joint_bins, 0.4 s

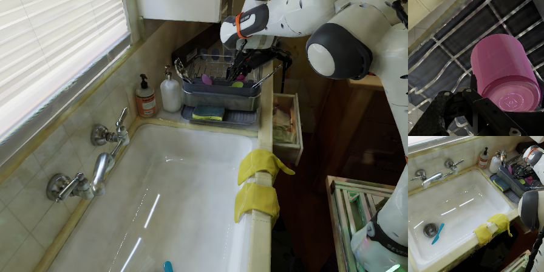R joints -16 35 -40 -93 31 129 -33, 483 -540 283, 13 -11 -99, 56 83 -2, 65. Camera 391 433 828, 18 -73 -66, -97 -24 0

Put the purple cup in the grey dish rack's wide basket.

129 128 128 127 128 129 129 72
